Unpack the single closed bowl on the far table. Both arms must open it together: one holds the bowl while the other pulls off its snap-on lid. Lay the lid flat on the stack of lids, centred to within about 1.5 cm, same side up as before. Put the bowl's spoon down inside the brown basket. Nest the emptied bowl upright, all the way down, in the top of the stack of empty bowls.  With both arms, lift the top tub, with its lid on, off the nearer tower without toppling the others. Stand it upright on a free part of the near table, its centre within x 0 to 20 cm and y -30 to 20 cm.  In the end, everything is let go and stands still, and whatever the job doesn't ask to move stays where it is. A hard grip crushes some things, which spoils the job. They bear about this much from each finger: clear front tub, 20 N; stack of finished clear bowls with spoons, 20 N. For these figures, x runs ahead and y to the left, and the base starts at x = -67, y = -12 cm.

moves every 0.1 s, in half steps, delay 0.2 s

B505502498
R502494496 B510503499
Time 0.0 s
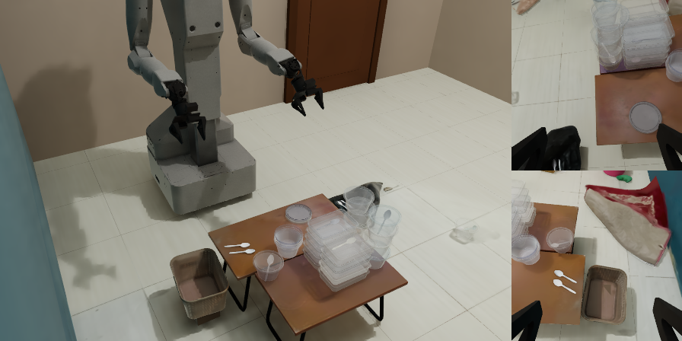C535 R440720614535559428414490450089e371693750 L561723680543562435411516457089e485693810 E500560

R502494496 B514505500
R501496498 B517506500
B518506500
B519507500
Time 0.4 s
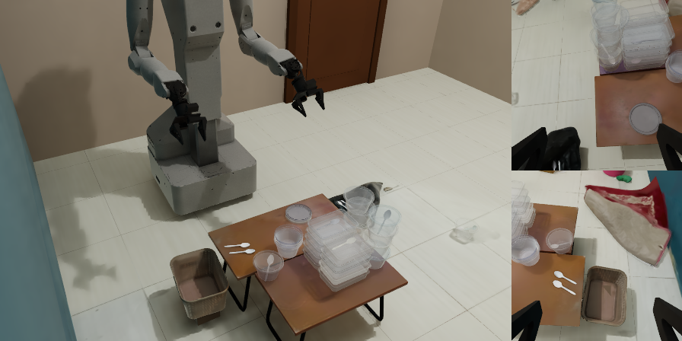C535 R441720612535559428414490450089e373693748 L562723678543562435411516457089e486693809 E500560

B519507500
B519507500
B519507500
B519507500
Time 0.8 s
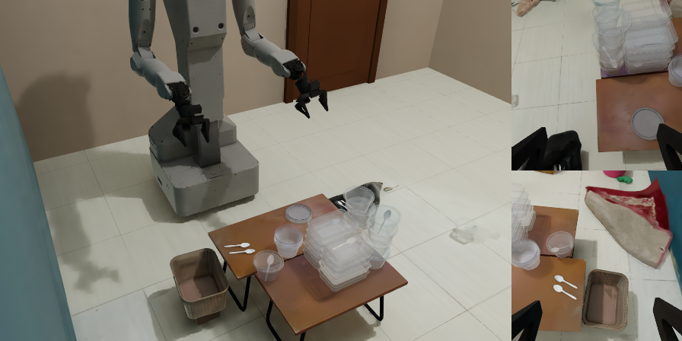C535 R445720609535559428414490450089e376693745 L566723675543562435411516457089e490693805 E500560

B519507500
B519507500
B519506500
B518506500
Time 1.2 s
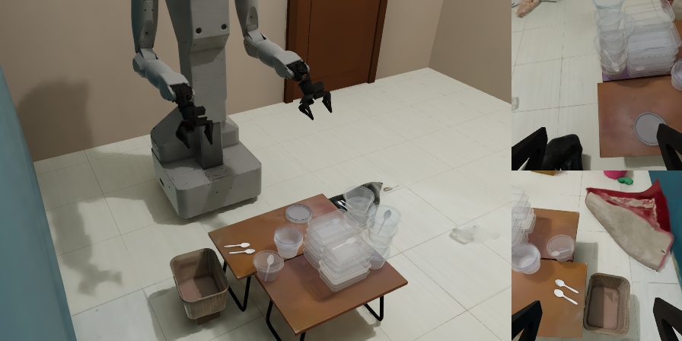C535 R448720605535559428414490450089e380693742 L569723671543562435411516457089e493693802 E500560

B518506500
B518507500
B519507500
B519507500
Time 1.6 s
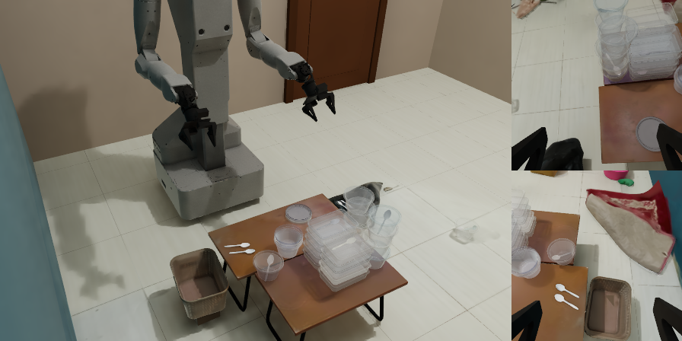C535 R451720602535559428414490450089e383693738 L572723668543562435411516457089e496693798 E500560

B519507500
B519507500
B519507500
B519507500
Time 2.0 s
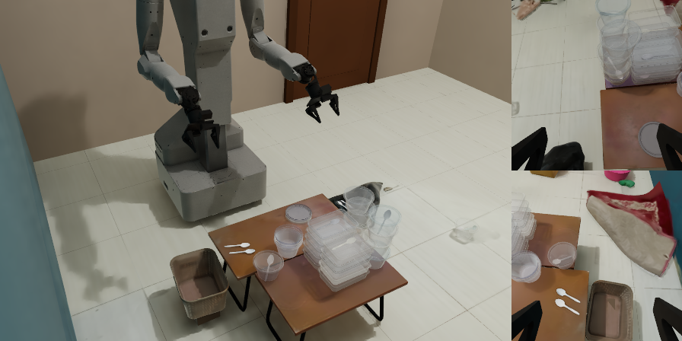C535 R455720599535559428414490450089e386693735 L576723664543562435411516457089e500693795 E500560

B519507500
B518507500
B518507500
B518507500
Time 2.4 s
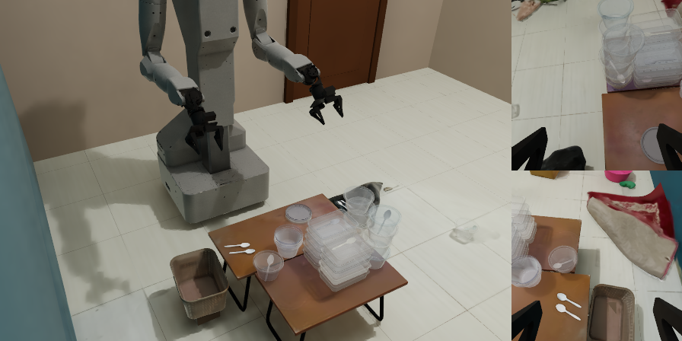C535 R459720595535559428414490450089e390693731 L580723660543562435411516457089e504693791 E500560

B519507500
B519507500
B519506500
B519506500
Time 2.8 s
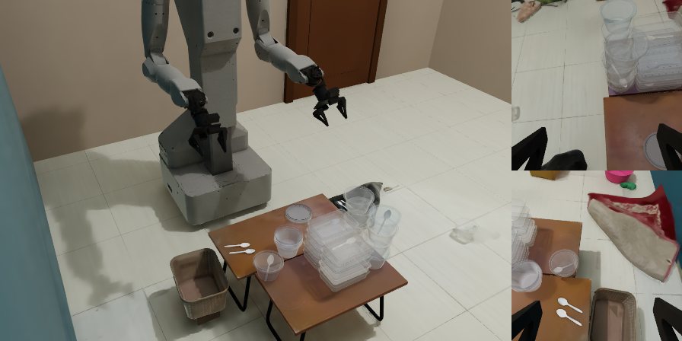C535 R462720592535559428414490450089e393693728 L583723657543562435411516457089e507693788 E500560

B519506500
B519507500
B519507500
B519507501
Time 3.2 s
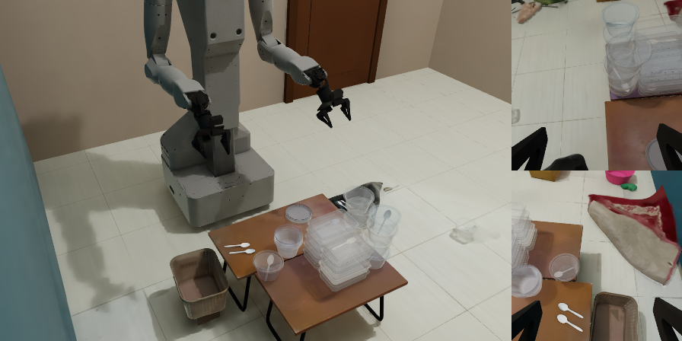C535 R465720588535559428414490450089e397693724 L586723654543562435411516457089e510693785 E500560

B518507500
B518507500
B518507500
B519507500
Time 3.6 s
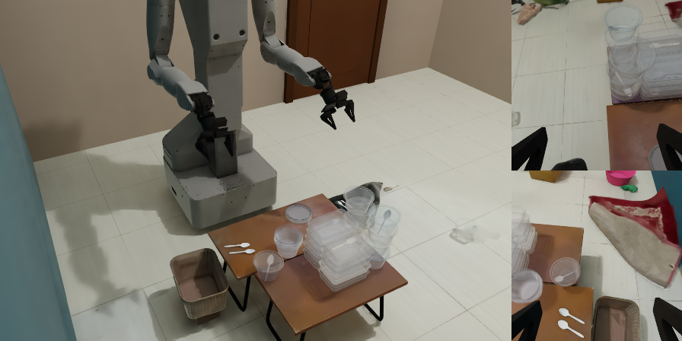C535 R469720585535559428414490450089e400693721 L590723650543562435411516457089e514693781 E500560

B519507500
B519507500
B519507500
B519507500
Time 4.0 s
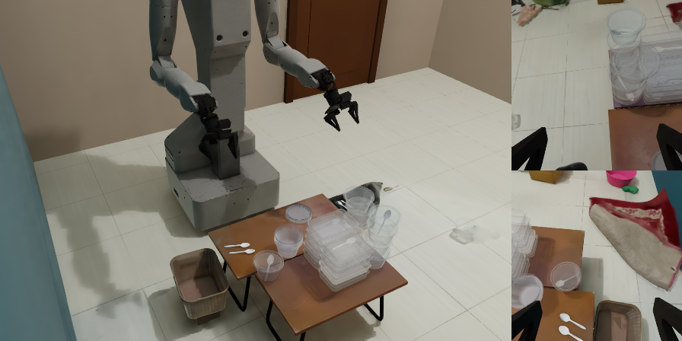C535 R472720581535559428414490450089e404693718 L593723647543562435411516457089e517693778 E500560

B519507500
B519507500
B518507500
B518506500
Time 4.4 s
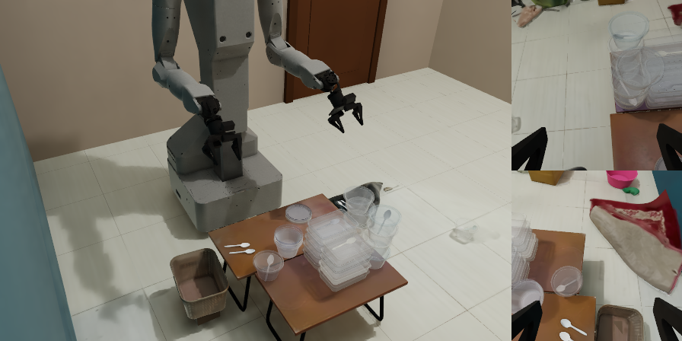C535 R476720578535559428414490450089e407693714 L597723644543562435411516457089e521693774 E500560

B518506500
B519506500
B519507500
B519507500
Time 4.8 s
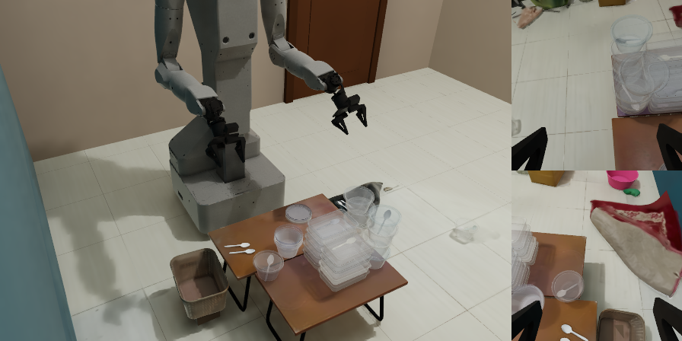C535 R479720575535559428414490450089e411693711 L600723640543562435411516457089e524693771 E500560

B519507500
B519507500
B519507500
B519507500
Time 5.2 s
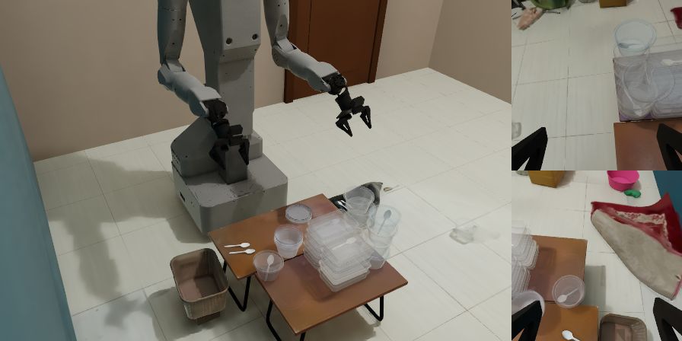C535 R483720571535559428414490450089e414693707 L604723637543562435411516457089e528693767 E500560

B518507501
B518507500
B518507500
B519507500
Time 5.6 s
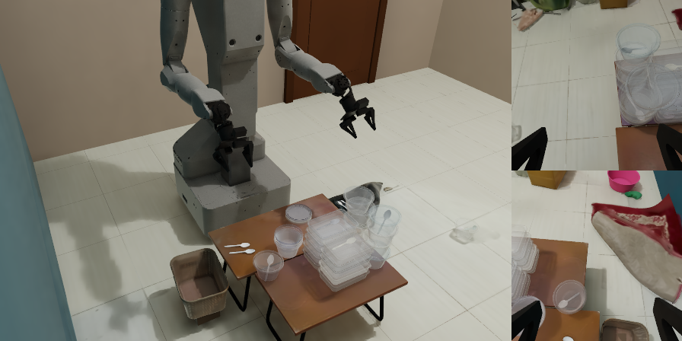C535 R486720568535559428414490450089e418693704 L607723633543562435411516457089e531693764 E500560

B519507500
B519507500
B519507500
B519506500
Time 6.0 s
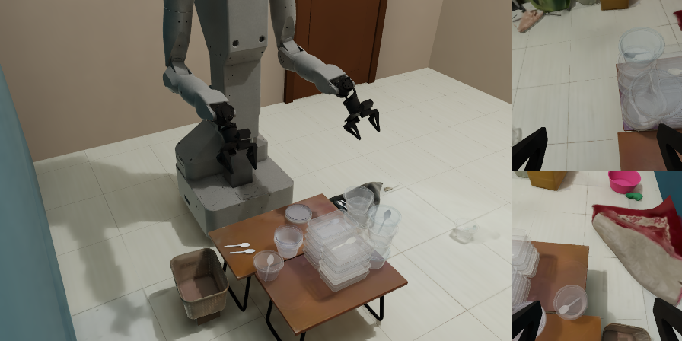C535 R490720564535559428414490450089e421693700 L611723630543562435411516457089e535693761 E500560

B519506500
B519506500
B518507500
B518507501
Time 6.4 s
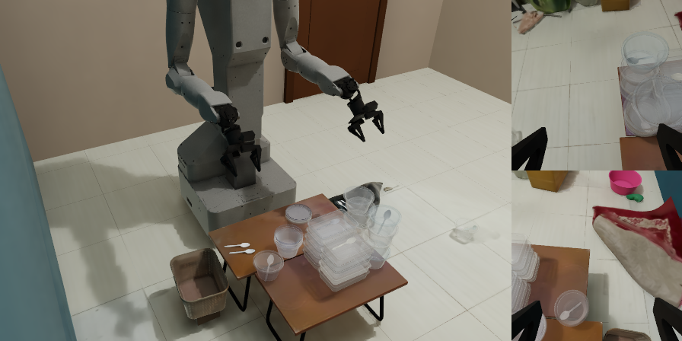C535 R493720561535559428414490450089e425693697 L614723626543562435411516457089e538693757 E500560

B518507500
B519507500
B519507500
B519507500
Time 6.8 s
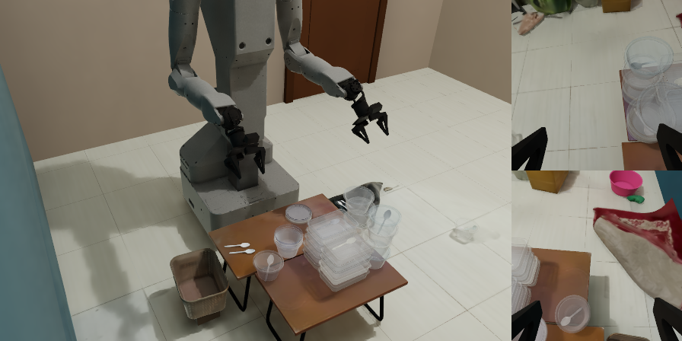C535 R497720557535559428414490450089e428693694 L617723623543562435411516457089e541693754 E500560

B519507500
B519507500
B519507501
B519507501
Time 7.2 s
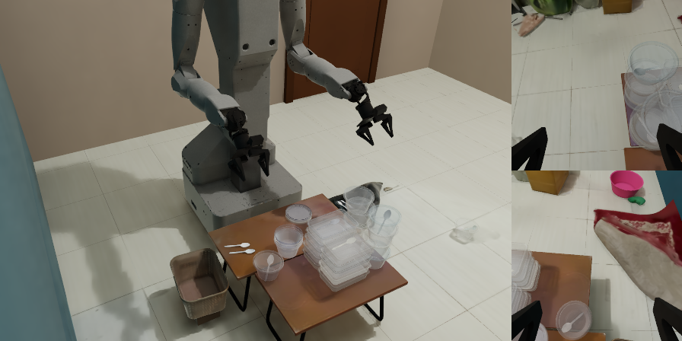C535 R500720554535559428414490450089e432693690 L621723620543562435411516457089e545693750 E500560

B519507500
B518507500
B518507500
B514505500
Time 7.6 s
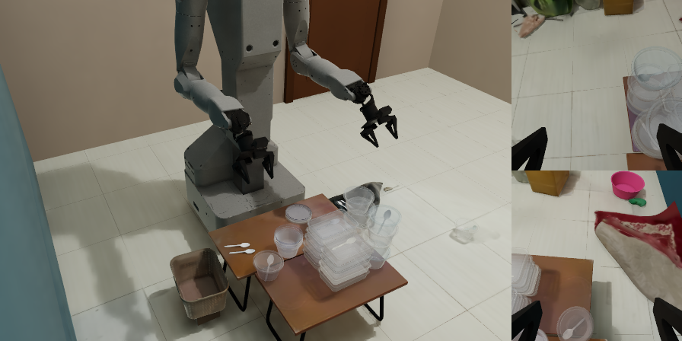C535 R504720551535559428414490450089e435693687 L625723616543562435411516457089e548693747 E500560

B509504500
B505502500
hold
hold
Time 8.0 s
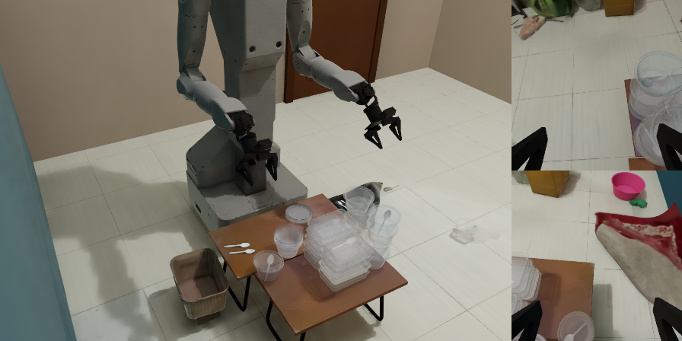C535 R506720548535559428414490450089e437693684 L627723614543562435411516457089e551693745 E500560

hold
hold
R497516501500494500500 L483510493503506499460
R494530499501490498500 L466518487508512498460
R484546496501486498500 L448528479513520498460
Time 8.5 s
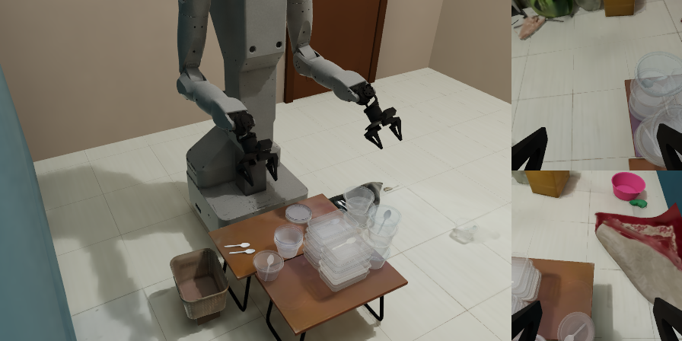C535 R507720548537559428415491449089e436693684 L626723614543562434411516458075e552692745 E500560

R481554497501484498500 L446534478515522497469
R479556498500484500500 L454530480514522496485
R479560500501482498500 L455528478514522496500
R481562501501480498500 L450530478514522496500
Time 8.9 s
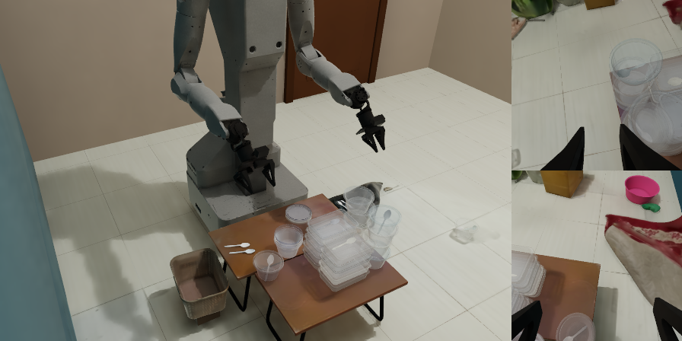C535 R504729547545558432420492440089e430692680 L614729609533567434406520473023e555692745 E500560

R478562499501480498500 L451530476514522496500
R477562497501480498500 L450530475514522496500
R478562495501480498500 L451530476514522494500
R481558492501482498500 L453528477514520494500
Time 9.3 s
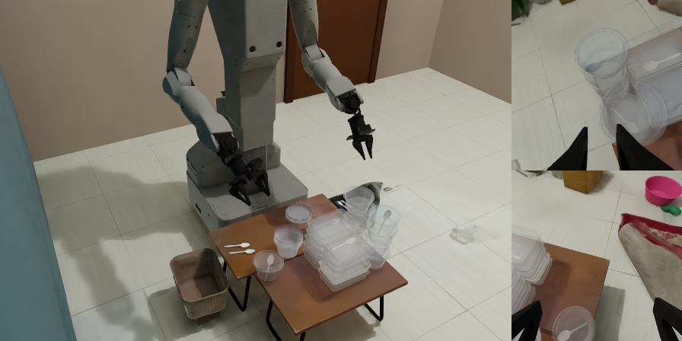C535 R501741548557557441430495429089e423690676 L601735604524573436403524491023e560691744 E500560

R482552488499482497500 L451530476514522496500
R483554489499480497500 L451530474514522496500
R481556492501482498500 L453528473514522496500e516496466
R481556490501482498500 L453528473512522495500
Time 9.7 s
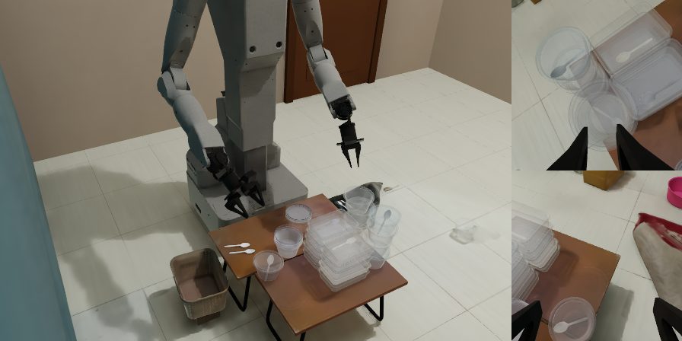C535 R498753548566556450441496419089e420689670 L589742600515579440404526510023e565690739 E500560

R482556491499480497500 L449528473512522495500
R482554488499482497500 L444530473514522496500
R480552487499482497500 L447528472514522496500
R482554488499480497500 L453526468514520496500
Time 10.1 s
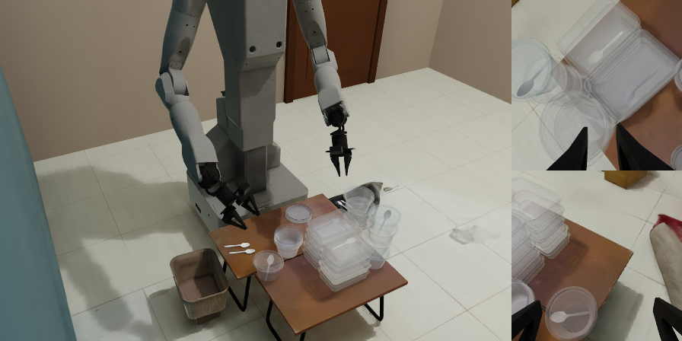C535 R495765548573555460453498412089e421687661 L576749595508584446408527528023e568689732 E500560

R483552489499482497500 L455524469512520495500
R485552485499482497500 L447524467512522495500
R487550486499482497500 L442528469514524496500e488494442
R494530486501490498500 L467514478508512498500e481498463
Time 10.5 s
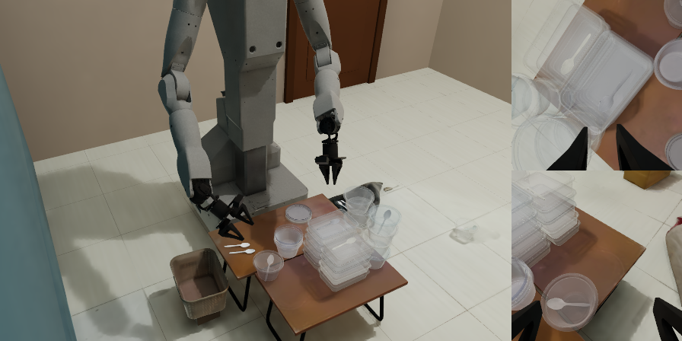C535 R490778548580553472467499405089e428684649 L565756591502589455415526547023e569687722 E500560

R501520485501492498500 L464510474505510498500
R507514495499490497500 L474508484504508500500
R498538499501486498500 L467518480508514498500
R495542493499484497500 L458522473509520496500
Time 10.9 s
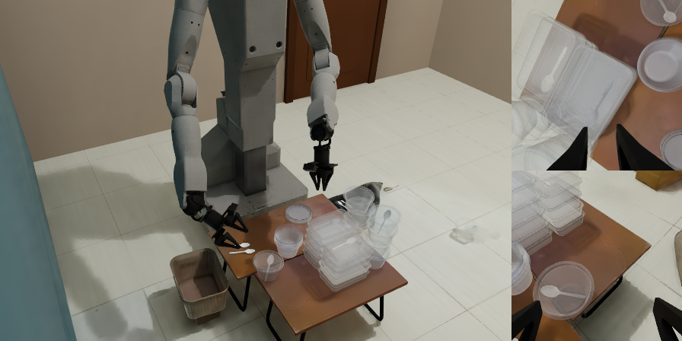C535 R487783546582553477473500404089e436680638 L558759588500591460419523554023e568687715 E500560

R497538489501488498500e572492416 L466518475505514498500
R500536491498488499500e544512442 L468522474505512498500e493546467
R506524489500490496500 L484520487505508498500e493548483
R501536494499490497500 L466532484508512498500
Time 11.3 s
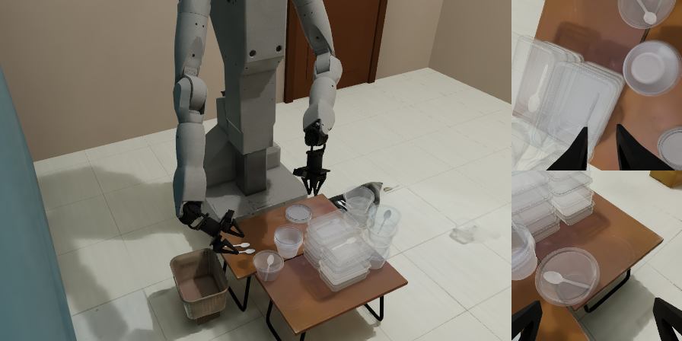C535 R486789545585551485483500401089e444681627 L551761584497594465427522564023e570691708 E500560

R493544505501488498500e498550487 L471524487504508500500
R487554507500490500500e500550484 L461524475505514498500
R491544500501490498500 L479518480504510497500
R496540491499490497500 L474526477506514497500e495550463
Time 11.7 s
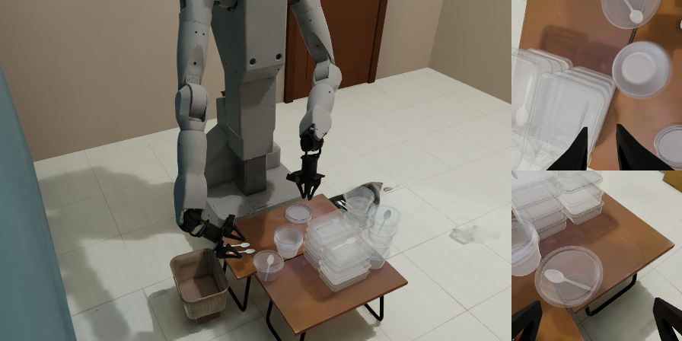C535 R486796548586550493491501400089e446687623 L544765582494595470432518571023e570699704 E500560

R499530488500492496500 L483518482504508497500e489554478
R491540491498492499500 L459530478505512498500
R490536493499490497500 L465524486504510500500
R487544495497488501500 L459528478508514498500
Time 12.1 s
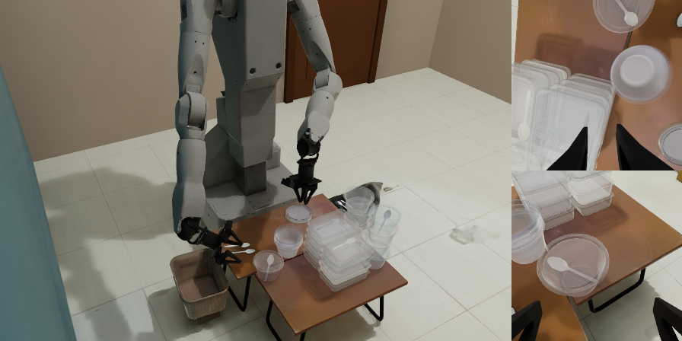C535 R485800547587549498497502400089e445694621 L540768580494596474437516576023e570705698 E500560

R493536492499490497500 L482516479504508497500
R490540493498490499500 L476522473505512496500e484550462
R495534493500490496500 L480516482501510498500e482556479
R489542494498492499500 L453532482507514499500
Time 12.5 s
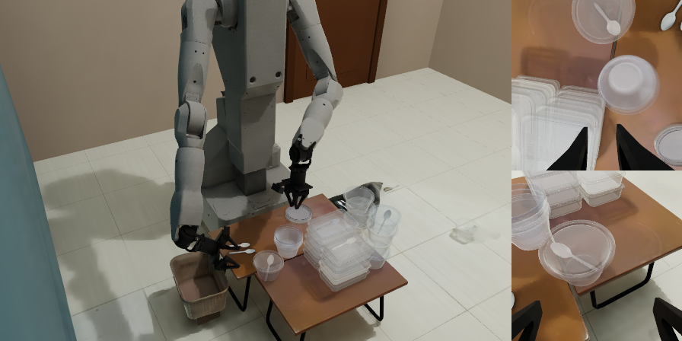C535 R483806547588548505505502400089e444702620 L535770577494598480444514581023e570711692 E500560

R491540495501492498500 L462528491506510501500
R489544494498490499500 L462530478506514497500
R493534492500490496500 L478514477501510498500e482552470
R490540493498490499500 L473524474506512497500e471550462
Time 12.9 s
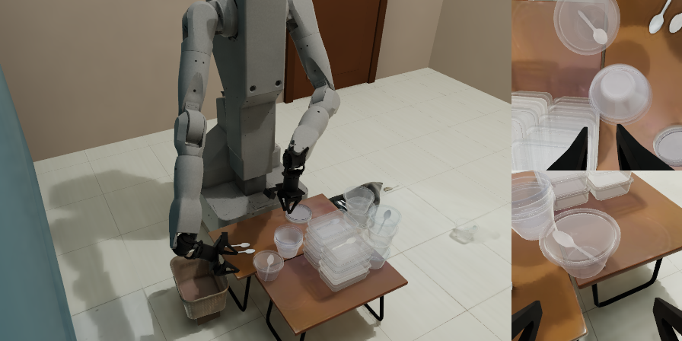C535 R482812547588547511511502401089e443710618 L527775576492599485451509587023e567718686 E500560

R493536492499490497500 L469522486504510500500
R495546497498492499500 L451542490508516498500
R498536495500492496500 L474526486503510499500
R498546499499492497500 L474536477506514497500
